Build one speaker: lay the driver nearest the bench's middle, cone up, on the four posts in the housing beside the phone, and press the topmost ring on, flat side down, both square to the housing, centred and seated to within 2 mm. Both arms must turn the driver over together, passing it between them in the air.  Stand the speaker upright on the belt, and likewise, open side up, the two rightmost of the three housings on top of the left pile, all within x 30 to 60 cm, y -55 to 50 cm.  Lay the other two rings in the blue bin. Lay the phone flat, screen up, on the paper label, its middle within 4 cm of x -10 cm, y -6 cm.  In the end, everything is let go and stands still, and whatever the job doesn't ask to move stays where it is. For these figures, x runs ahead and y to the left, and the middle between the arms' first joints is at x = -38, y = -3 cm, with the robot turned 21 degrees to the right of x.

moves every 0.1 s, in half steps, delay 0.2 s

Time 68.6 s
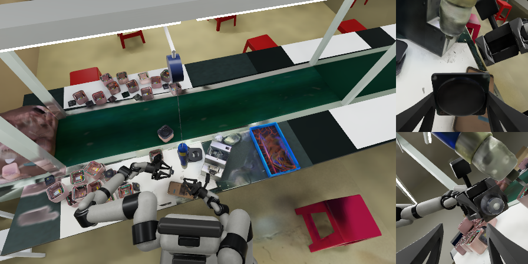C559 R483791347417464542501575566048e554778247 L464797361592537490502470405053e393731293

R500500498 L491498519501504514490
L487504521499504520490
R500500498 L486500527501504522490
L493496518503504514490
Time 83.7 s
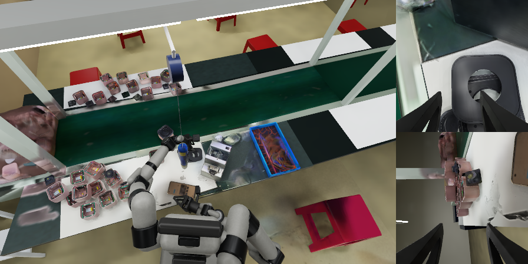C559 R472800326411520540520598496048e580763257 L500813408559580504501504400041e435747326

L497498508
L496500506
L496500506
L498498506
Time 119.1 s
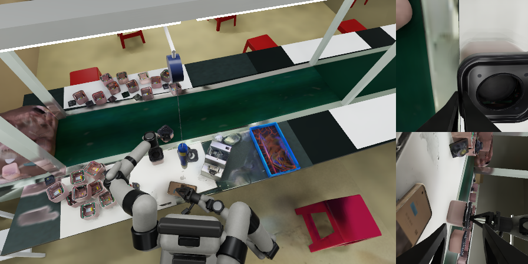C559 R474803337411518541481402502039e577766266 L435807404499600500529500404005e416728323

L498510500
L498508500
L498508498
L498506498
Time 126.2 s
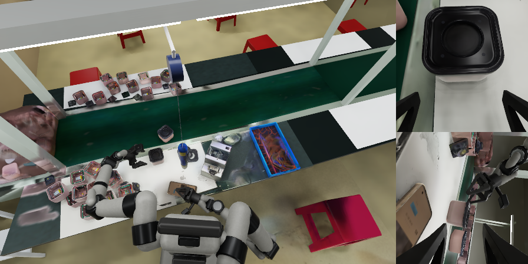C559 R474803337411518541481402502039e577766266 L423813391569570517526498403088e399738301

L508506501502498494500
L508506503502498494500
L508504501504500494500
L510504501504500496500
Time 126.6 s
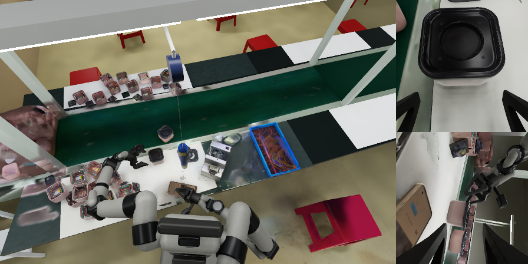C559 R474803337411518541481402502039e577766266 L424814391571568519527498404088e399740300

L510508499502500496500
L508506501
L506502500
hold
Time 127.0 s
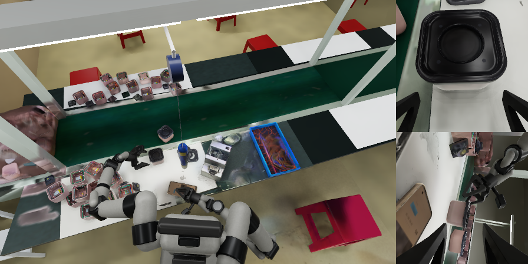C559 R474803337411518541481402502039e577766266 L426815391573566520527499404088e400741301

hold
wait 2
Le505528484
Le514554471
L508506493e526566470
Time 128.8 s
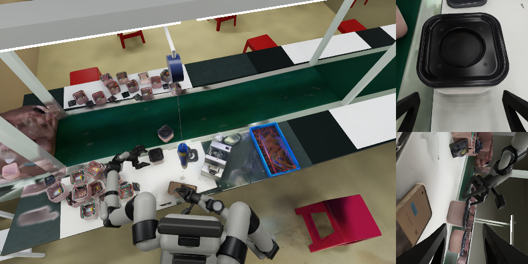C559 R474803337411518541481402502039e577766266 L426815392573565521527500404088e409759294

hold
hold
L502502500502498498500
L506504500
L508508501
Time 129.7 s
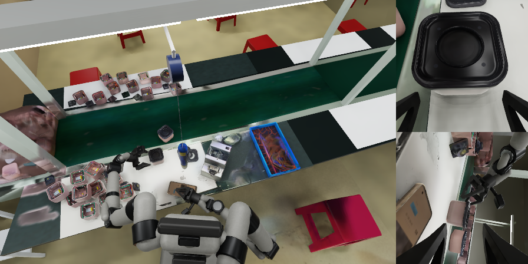C559 R474803337411518541481402502039e577766266 L427816391574564521528500404088e410760294

L510510501e496494504
L510508503e496492504
L504506500
L496498506
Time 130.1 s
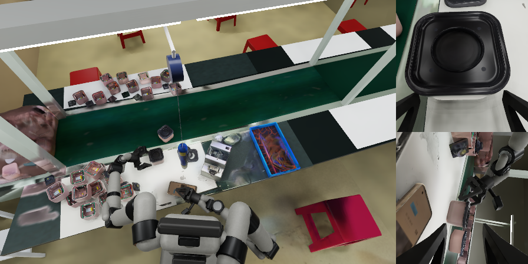C559 R474803337411518541481402502039e577766266 L429818391574564521528499404088e410760294

L496496506
L498496506
L498498504
L498496504
L498498504
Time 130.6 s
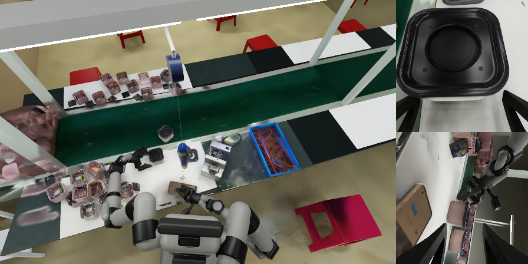C559 R474803337411518541481402502039e577766266 L430819390574564521528499404088e410760294

hold
hold
hold
hold
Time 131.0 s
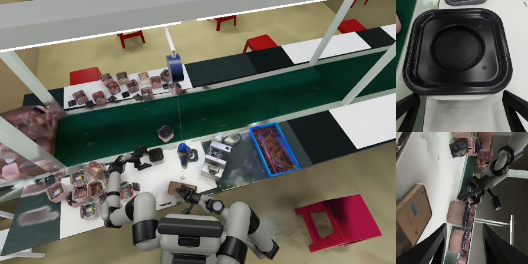C559 R474803337411518541481402502039e577766266 L429818391573564521528500404088e410760294

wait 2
L504502502
L509502507500500498500
L511504507
L511504507
L510506505
L508510503
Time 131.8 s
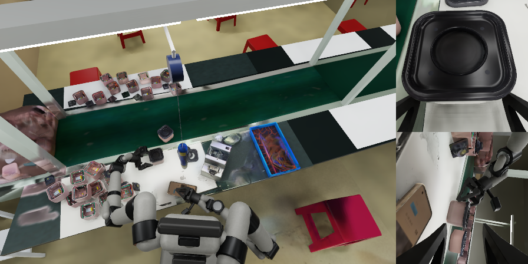C559 R474803337411518541481402502039e577766266 L431819392574563521528499404088e411760295

L510508503
L510508503
L506506504
L502504504
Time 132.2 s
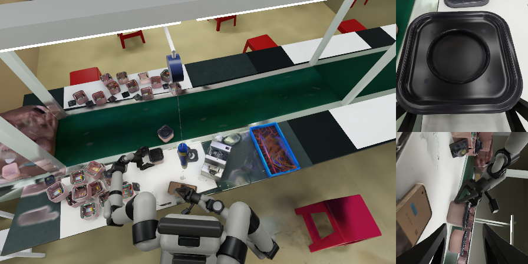C559 R474803337411518541481402502039e577766266 L432821392574563521528499404088e412760296

L502500502
L502500502
L504502502500500500495
L504504502500500500495
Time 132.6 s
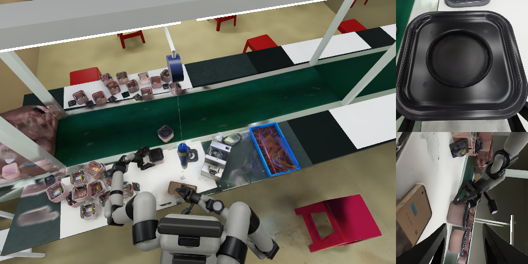C559 R474803337411518541481402502039e577766266 L433821393574563522528499404088e412760296

L504502502500500500495
hold
L502502502
L502504502
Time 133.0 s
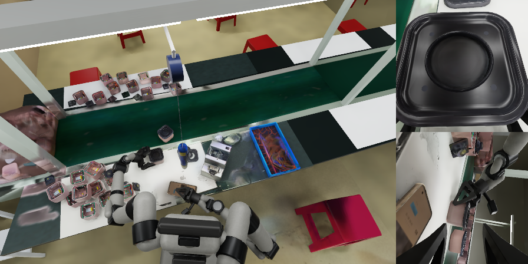C559 R474803337411518541481402502039e577766266 L434822393574563522528499404083e413761297

hold
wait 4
L500502498500500500489
L500502498500500500489
L500502498500500500490
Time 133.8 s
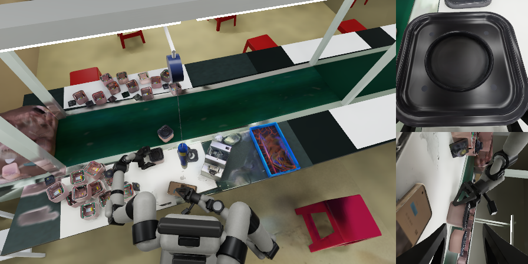C559 R474803337411518541481402502039e577766266 L434822393574563522528500404083e413761297

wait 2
L500494500
L500486500
L500474502
L498466502
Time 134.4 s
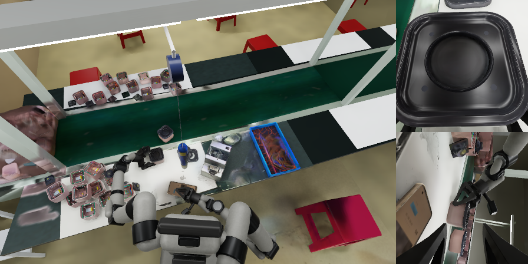C559 R474803337411518541481402502039e577766266 L434821393574563522528500404083e413761297

L498474502
L496476504
L494478502
L496478504
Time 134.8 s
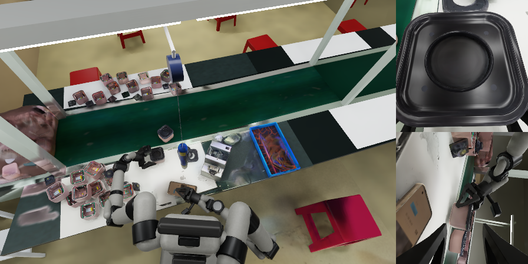C559 R474803337411518541481402502039e577766266 L435819393574564521527500404083e411760295

L494484504
L496488502
L496488502
L496488504
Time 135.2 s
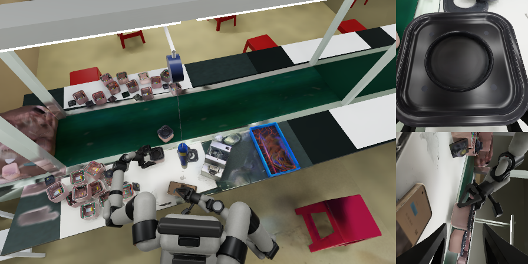C559 R474803337411518541481402502039e577766266 L435817393574564521527500404083e411760295

L496488504
L496492502
L498494502
hold
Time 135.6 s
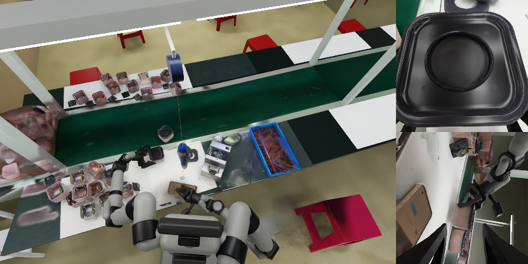C559 R474803337411518541481402502039e577766266 L435817393574563522528500404083e411760295

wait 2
L498498504
L497496508502496500490
L491496515502492500490
L487492523502488500490
L486494527502484500490
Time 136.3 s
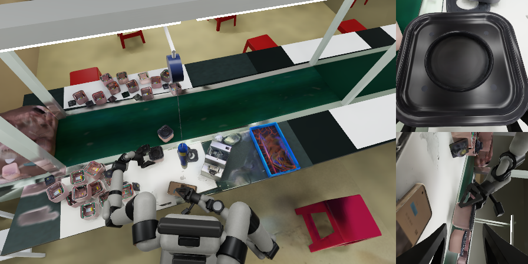C559 R474803337411518541481402502039e577766266 L434816394574563523529500404083e411760295

L484492533504484500490
L486492529504486500490
L484494529504484500490
L482496527502482500490
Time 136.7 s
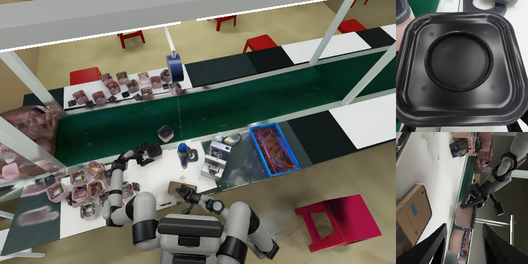C559 R474803337411518541481402502039e577766266 L431815399571563531539501408083e411760295

L482498529502482500490
L486498525502488500490
L484496525502486500490
L480496527504482500490
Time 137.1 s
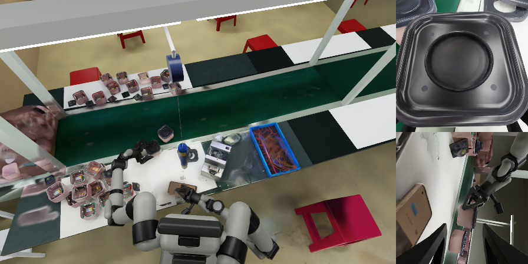C559 R474803337411518541481402502039e577766266 L428814403569562538547502412083e412761296

L480498529504480500490
L484500527502482500490
L482500527500482500490
L478498528502482500490
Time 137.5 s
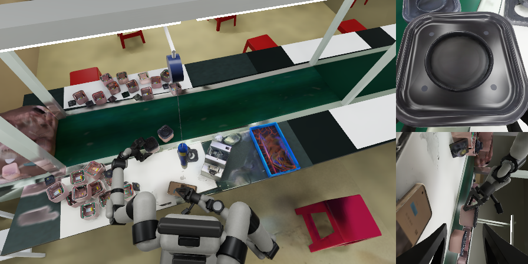C559 R474803337411518541481402502039e577766266 L425814407564561547557503418083e414761297

L476498530502480500490
L478500528502480500490
L487500519502488502490
L485498521502486502490
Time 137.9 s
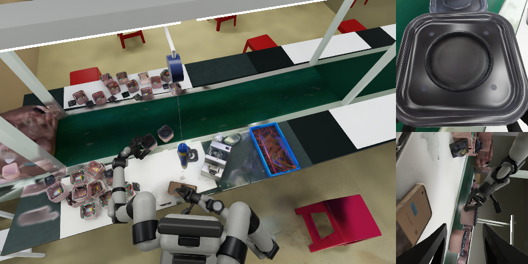C559 R474803337411518541481402502039e577766266 L421814412557560556568502427083e416762299

L480498525500482500490
L478498528502478500490
L478498528502478502490
L487500519502486502490
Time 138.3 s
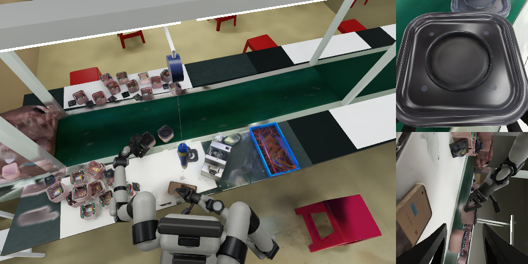C559 R474803337411518541481402502039e577766266 L418814416552560561575503434083e417762301

L489496521502488500490
L484496525500482500490
L482498527500478500490
L486496529502478500490
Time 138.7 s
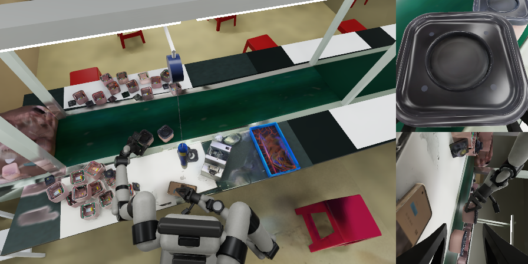C559 R474803337411518541481402502039e577766266 L414814420543560568583503444083e420763303

L488498531502476500490
L490500533500472500490
L496498536500472498490
L502494526502484500490
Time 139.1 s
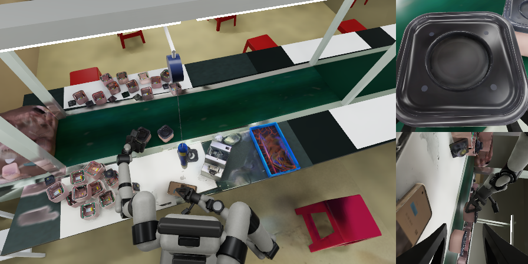C559 R474803337411518541481402502039e577766266 L411815425531559574592502460083e424763306

L504494524500484500490
L504498526498476500490
L510494531500476500490
L520496531498476498490
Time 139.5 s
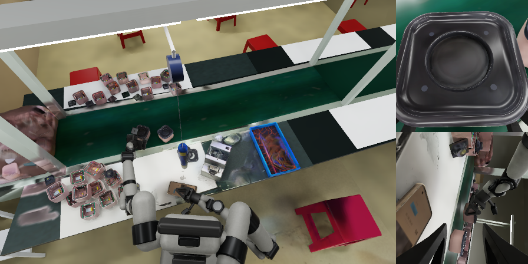C559 R474803337411518541481402502039e577766266 L410815429520560578597501474083e429763310

L518498529496472498490
L516496523498480500490
L519500521498484500490
L513510517494480500490
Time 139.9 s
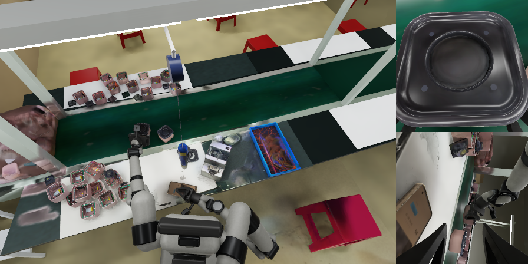C559 R474803337411518541481402502039e577766266 L414815434508561579600499490083e435762315

L513514513494480500490
L523510516496484500490
L515514513498490502490
L507518512
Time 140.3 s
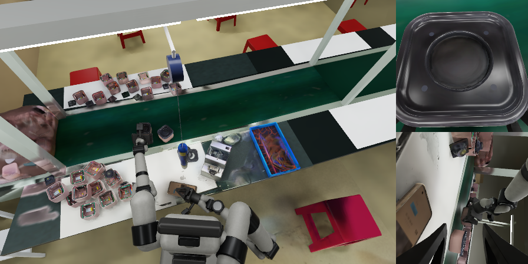C559 R474803337411518541481402502039e577766266 L415818435499564577600498503083e440759320

L503512510
L501502508
L502496506
L502498502
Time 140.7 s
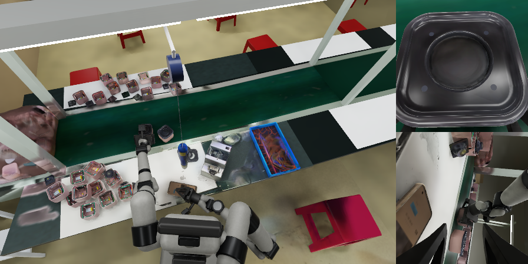C559 R474803337411518541481402502039e577766266 L416822436497565576600498506083e442756323

L502504496
L502504496
L504506494
L504508494
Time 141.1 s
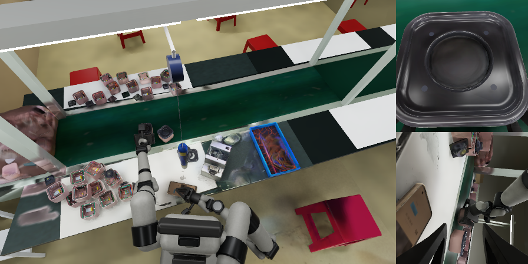C559 R474803337411518541481402502039e577766266 L416822436496564577600499506083e442756323

L504506496
L504506494
hold
L504504498
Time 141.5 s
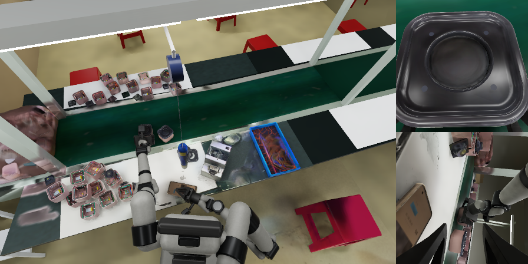C559 R474803337411518541481402502039e577766266 L416823435496564577600499506083e442758322

L504502500500500502514
L504502502500500502507
L504500502500502502506
L506504500
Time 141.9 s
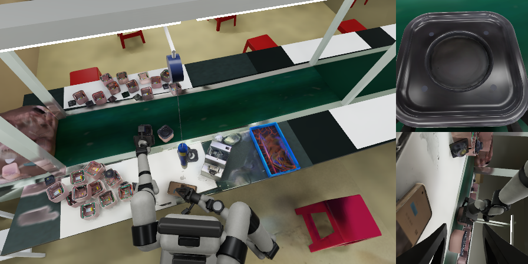C559 R474803337411518541481402502039e577766266 L416823435495564577600499507085e442759321

L506504500
L504502500
L502502498
L502502496
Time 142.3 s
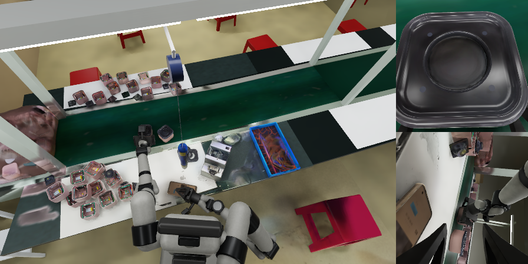C559 R474803337411518541481402502039e577766266 L416823435496564577600499506088e442759321

L502500494
L501500490
L501502486
L501502486
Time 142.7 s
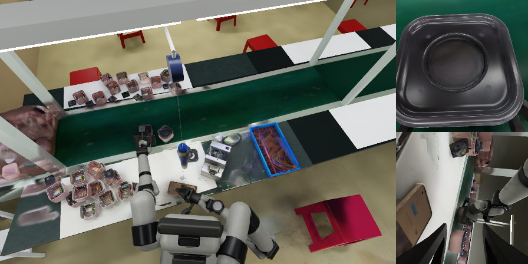C559 R474803337411518541481402502039e577766266 L417822435496563577600500506088e442760320

L503504482
L503504478
L500502472
L500502468
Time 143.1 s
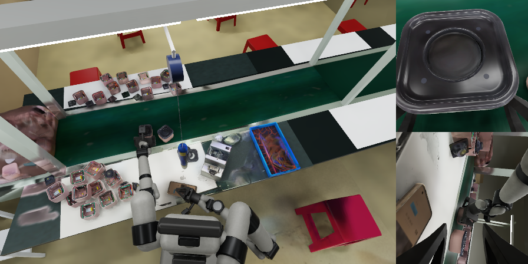C559 R474803337411518541481402502039e577766266 L417822432496563578600500505088e443764316

L500496470
L502492472
L500486474
L500484474
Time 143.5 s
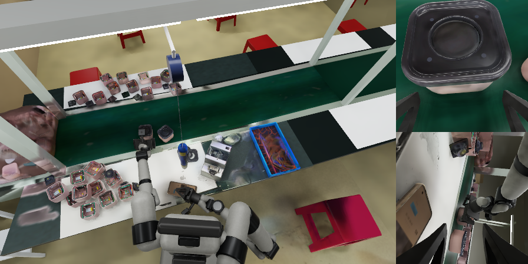C559 R474803337411518541481402502039e577766266 L418821427496563577600500506088e443769310

L501494480
L511494485498506500500
L519490487498514500500
L521482489498518502500
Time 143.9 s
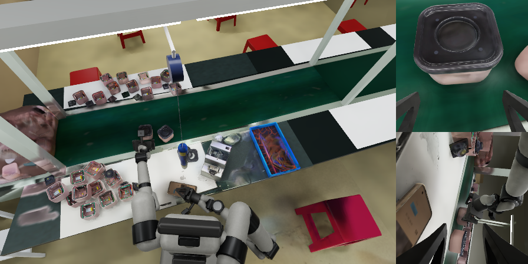C559 R474803337411518541481402502039e577766266 L418818423496563577600500505088e442772305

L513488489498512502500
L515490491498512500500
L524488494498516500500
L526484496500520502500
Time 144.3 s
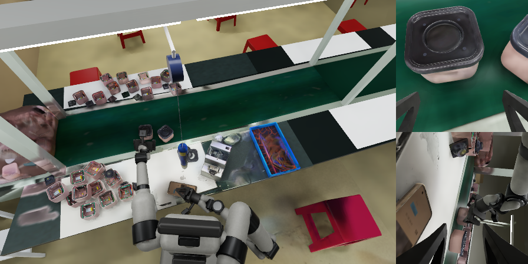C559 R474803337411518541481402502039e577766266 L421815422501564577600502497088e439772302

L526482496500520502500
L514490495500512502500
L516490497500510500460
L522488499498514500460
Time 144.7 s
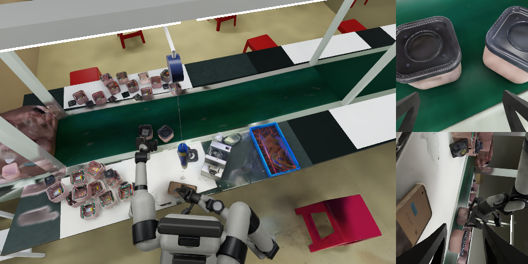C559 R474803337411518541481402502039e577766266 L426811422510564576599504484088e436772301

L526482500500518502460
L524480502500516502470
L524476504502516502486
L526476506502516502500
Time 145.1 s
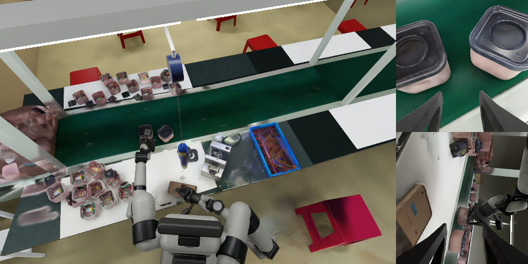C559 R474803337411518541481402502039e577766266 L430810421516565575597504475029e433771300

L524474506502516504500
L525474508502516504500
L527474508502516502500
L525476508500516502500
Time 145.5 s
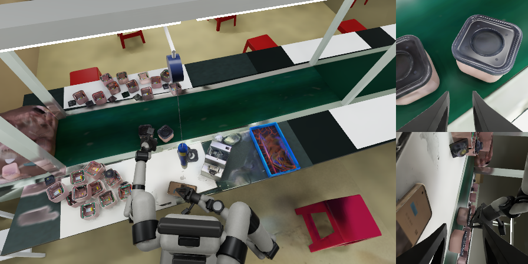C559 R474803337411518541481402502039e577766266 L436807422523565573594506465024e430770301

L518480505500512502500
L508486503502506502500
L502494502
hold
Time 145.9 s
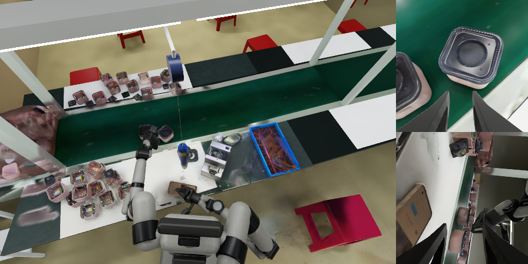C559 R474803337411518541481402502039e577766266 L439804423528565571591507459024e428768302

hold
L518498503500508500500e498496506
L565500510498524500500e501488520
L621500518496546502500e507474542
L661504511494564506500e510462557
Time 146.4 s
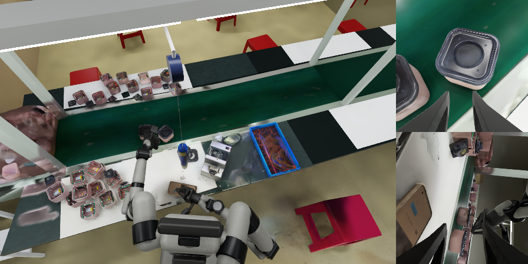C559 R474803337411518541481402502039e577766266 L442804423531565569589507455024e428767304

L678506494495576512500e512452565
L668514471491580519500e514446565
L633522451488578525500e516444559
L591524446486568527500e515446551
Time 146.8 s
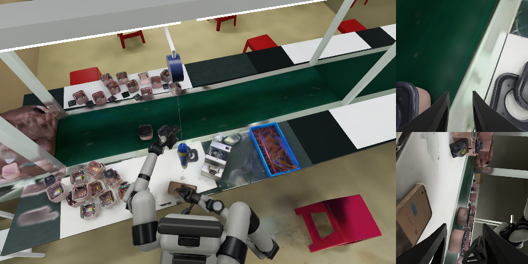C559 R474803337411518541481402502039e577766266 L479809420556573540551507415024e430759314

L551522453488552525500e513454539
L522512470493532516500e508470524
L505500492499512508500e503488510
hold
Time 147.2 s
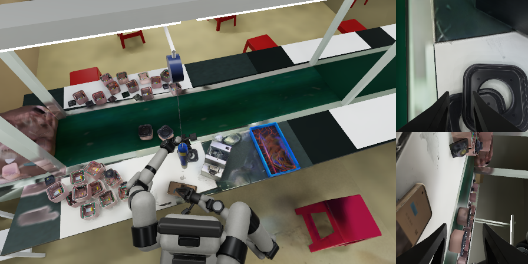C559 R474803337411518541481402502039e577766266 L493814410554583513517505402024e433751322

hold
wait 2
L500510502
L500522502502502500500
L500528504
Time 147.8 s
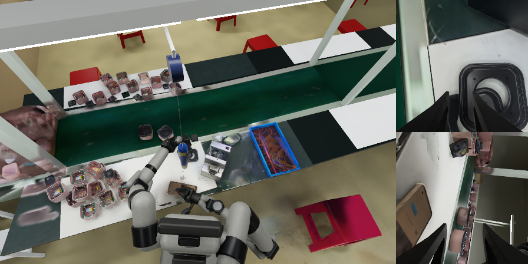C559 R474803337411518541481402502039e577766266 L493815410552585511513505401024e433750323

L500518504504500498500
L500514504
L498516504
L498516504
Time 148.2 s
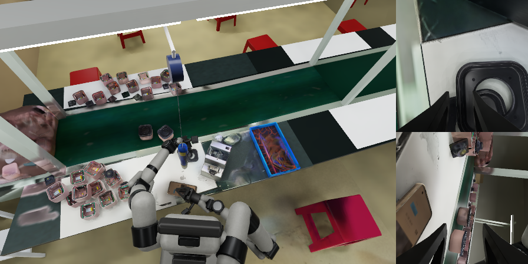C559 R474803337411518541481402502039e577766266 L493819409552585510511505401024e435751323

L498514504
L498510504
L498506506
L498504504
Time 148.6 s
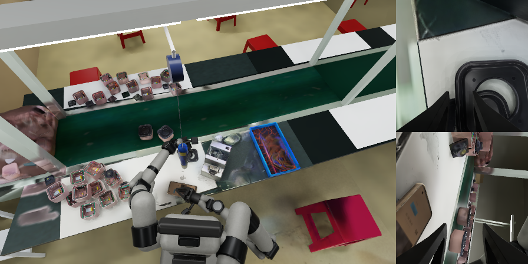C559 R474803337411518541481402502039e577766266 L493821410552585511511506401024e436752323

L496504502
L496504502
L496504502
L496504502500498500475
L496504502500498500475
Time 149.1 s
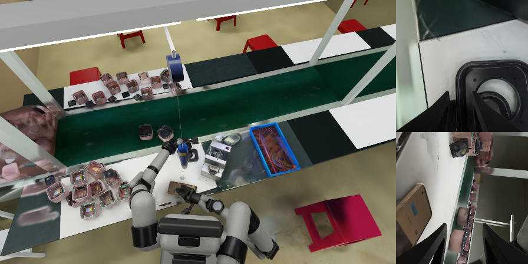C559 R474803337411518541481402502039e577766266 L493821410553584511511506401024e436752323

L496504500500498500488
L496504500500498500495
L498504498498500500495
L502502498500500500495
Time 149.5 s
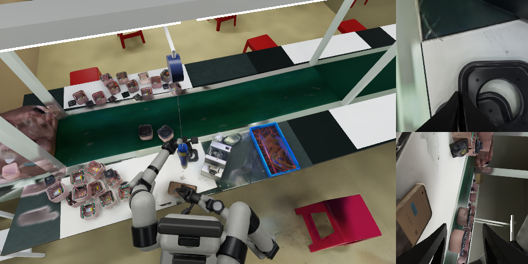C559 R474803337411518541481402502039e577766266 L493821410553584512512507401005e436752323

L498490498
L500478498
L500466500
L506462502
L508464501
